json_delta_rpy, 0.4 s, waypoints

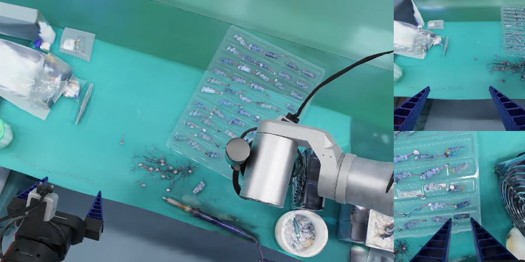R 321 -122 20, 12 -5 -99, -43 -90 0, 34. L 244 228 89, 80 -10 -59, -14 -99 -2, 103. Camera 197 -15 1016, 19 2 -98, 12 -99 0

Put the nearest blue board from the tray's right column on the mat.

{"right": {"position": {"x": -0.3, "y": -0.4, "z": -6.9}, "rotation": {"roll": -0.1, "pitch": 0.1, "yaw": 0.4}, "grip": 0.00}}
